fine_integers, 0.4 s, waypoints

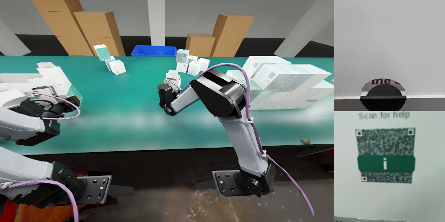R 515 -66 83, 95 -29 -11, -29 -96 -3, 93. L 371 510 127, 95 29 -13, 29 -96 -2, 81. Camera -12 -5 466, 64 -4 -76, -4 -100 2
51498,-6606,8326,21912,-3528,19670,9253,37056,50970,12701,-21965,-3052,-19134,8061

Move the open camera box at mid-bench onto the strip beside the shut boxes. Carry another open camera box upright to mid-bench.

52346,-7727,6769,21563,-4168,18467,9300,37055,50968,12719,-21940,-3037,-19153,7517
